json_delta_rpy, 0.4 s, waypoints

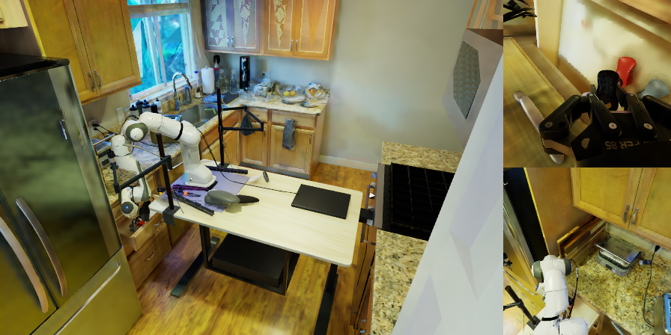R 296 269 -219, 42 -55 -72, -27 68 -68, 32. Camera -1023 1468 1090, 32 -80 -50, -93 -38 0

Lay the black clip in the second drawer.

{"arm": {"position": {"x": -4.7, "y": -59.7, "z": -15.7}, "rotation": {"roll": -3.4, "pitch": 4.1, "yaw": 0.2}, "grip": 0.00}}
